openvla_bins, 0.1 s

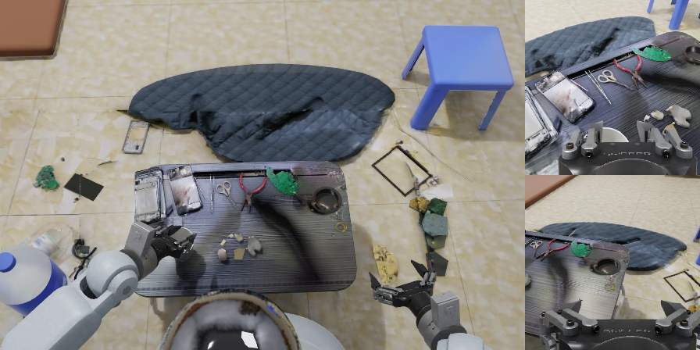R 295 212 1127, -23 -40 89, 96 -25 14, 102. L -190 143 1228, 36 -19 91, 88 40 -26, 46. Camera 1542, 0 -47 -88

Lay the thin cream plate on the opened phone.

128 128 128 128 128 128 255 138 128 132 117 128 130 47
